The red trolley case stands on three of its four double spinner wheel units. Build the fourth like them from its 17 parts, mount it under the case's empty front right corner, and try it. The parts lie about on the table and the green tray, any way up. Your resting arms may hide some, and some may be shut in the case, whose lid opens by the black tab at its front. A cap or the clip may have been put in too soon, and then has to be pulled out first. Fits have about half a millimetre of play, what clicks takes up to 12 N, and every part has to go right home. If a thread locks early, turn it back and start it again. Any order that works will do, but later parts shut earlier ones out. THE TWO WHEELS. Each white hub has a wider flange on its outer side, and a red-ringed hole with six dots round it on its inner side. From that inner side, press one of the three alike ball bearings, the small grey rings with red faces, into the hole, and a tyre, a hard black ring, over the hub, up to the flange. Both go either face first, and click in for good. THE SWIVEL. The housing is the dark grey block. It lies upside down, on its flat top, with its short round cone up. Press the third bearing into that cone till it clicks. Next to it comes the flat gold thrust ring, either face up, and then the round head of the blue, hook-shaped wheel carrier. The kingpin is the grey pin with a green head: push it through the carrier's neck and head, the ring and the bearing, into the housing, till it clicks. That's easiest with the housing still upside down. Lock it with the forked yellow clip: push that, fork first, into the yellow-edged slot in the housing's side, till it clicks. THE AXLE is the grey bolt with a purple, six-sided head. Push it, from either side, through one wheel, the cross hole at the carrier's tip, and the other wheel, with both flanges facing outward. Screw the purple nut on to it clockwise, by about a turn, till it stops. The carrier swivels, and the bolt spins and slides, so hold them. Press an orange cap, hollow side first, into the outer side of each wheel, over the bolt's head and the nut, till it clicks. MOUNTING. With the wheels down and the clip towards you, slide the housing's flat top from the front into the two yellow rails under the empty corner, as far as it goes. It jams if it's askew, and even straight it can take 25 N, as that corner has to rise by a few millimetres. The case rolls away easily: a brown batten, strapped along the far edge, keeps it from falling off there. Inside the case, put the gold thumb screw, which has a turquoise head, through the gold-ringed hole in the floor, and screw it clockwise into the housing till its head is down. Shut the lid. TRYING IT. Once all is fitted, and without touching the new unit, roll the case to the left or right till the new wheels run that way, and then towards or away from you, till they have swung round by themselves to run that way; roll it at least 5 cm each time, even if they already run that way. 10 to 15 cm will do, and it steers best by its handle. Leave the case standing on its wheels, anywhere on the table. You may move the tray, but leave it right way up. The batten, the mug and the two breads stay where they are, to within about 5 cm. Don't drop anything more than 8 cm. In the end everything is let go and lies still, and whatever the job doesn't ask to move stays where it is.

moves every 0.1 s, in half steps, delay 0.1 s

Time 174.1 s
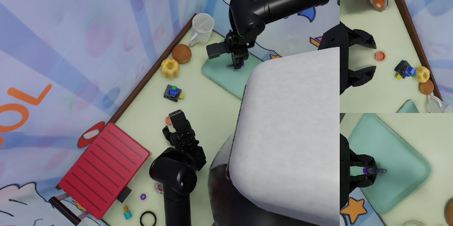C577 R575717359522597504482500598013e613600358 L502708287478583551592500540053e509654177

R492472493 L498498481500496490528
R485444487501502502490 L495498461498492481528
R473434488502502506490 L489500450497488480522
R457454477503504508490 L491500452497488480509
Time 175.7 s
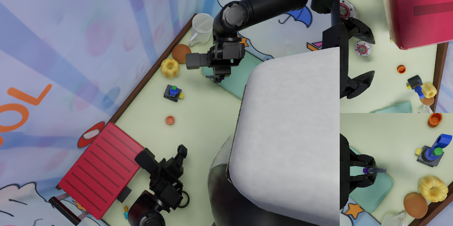C577 R546700336507599510496490599013e601608360 L501707257508588547571462559081e512642151

R453490458503504513490 L505502438499488498500
R445488444501504514490 L508504421497488500500
R469494463499502508490e481504502 L508502448497494500500
R481498472498498514490e508490504 L507504450494494509500
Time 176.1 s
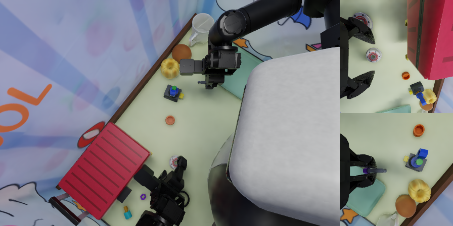C577 R537698327499599511501489599013e599610359 L502707244506588546566462565081e519631140

R477500477500498523490 L509504440496490518500
R480500467497498525490 L523504432498492517500
R486500468496498528490 L529506430496492521500
R487502470497496532490 L530508427495492526500
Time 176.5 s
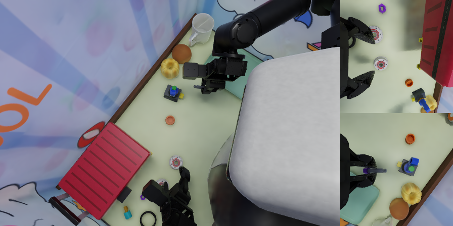C577 R532698324483598511502490599013e603608359 L501708234490589545567472569081e528620133

R498502474499496521490 L538504451497494515500
R503504475496496521490 L538506448497494515500
R492506473496496531490 L522506440497492525500
R509508478497496520490 L538512448495494514500
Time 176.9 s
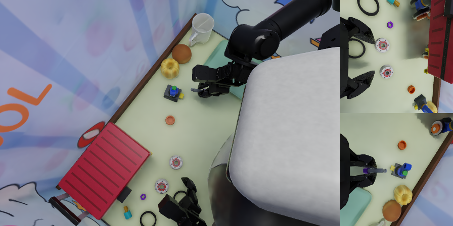C577 R527698320459591509502491600013e614602357 L504708221469585542567489573081e539603127

R512510470495496519490 L537512446497494515500
R497506477495496529490 L523508437495492526500
R512510476496496518490 L533516444494494515500
R513514477496496518490 L523512475
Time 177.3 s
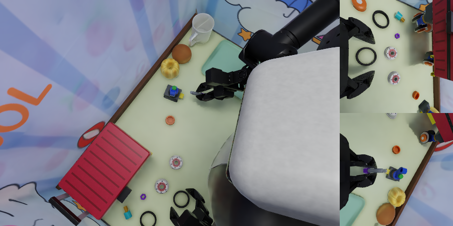C577 R527699316445583506501494600013e620598355 L509710211456581538565500576081e545595127

R499508476496496531490 L505502496
R512518473496496534490
R515522471494494532490
R512522470494494532490
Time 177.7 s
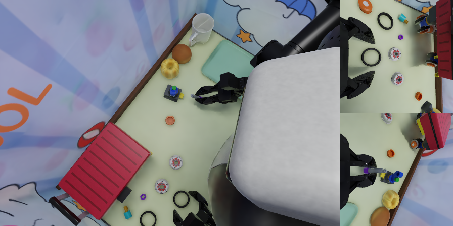C577 R525699312425566502499496600013e623600353 L509710210456581538565500576081e546594127

R507518472494494535490
R507520472494494535490
R507520477496494534490
R503518475497494535490
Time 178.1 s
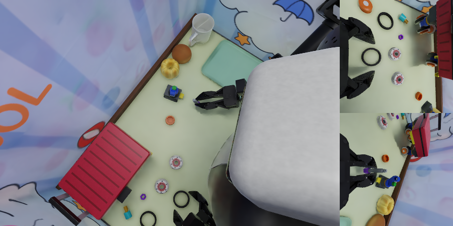C577 R524700307409542497496499600013e623611348 L509710210456581538565500576081e546594127

R502518476497496535490
R501526479498496530490
R502528486500496523490e491570446
R500526490499498518490e492558450
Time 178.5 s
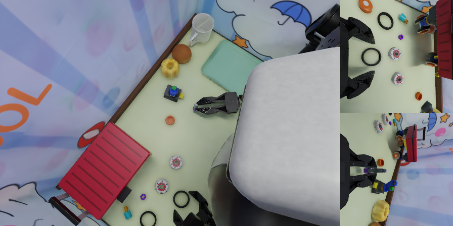C577 R524703303402520493492500600013e621625340 L509710210456581538565500576081e546594127

R501518494500500510490
R500516497
R500510500
R499510498
